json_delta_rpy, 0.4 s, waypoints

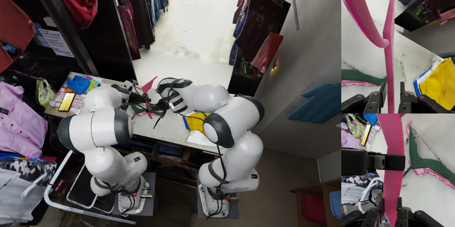R 431 168 162, 2 76 -65, 35 -61 -71, 24. L 499 182 172, 31 -62 -72, -3 -76 64, 26. Camera -171 -3 1184, 50 3 -87, 3 -100 -1

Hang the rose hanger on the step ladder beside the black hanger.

{"right": {"position": {"x": 0.7, "y": 0.2, "z": 0.6}, "rotation": {"roll": 0.0, "pitch": 0.0, "yaw": 0.1}, "grip": 0.00}, "left": {"rotation": {"roll": 0.1, "pitch": 0.4, "yaw": 0.2}, "grip": 0.00}}
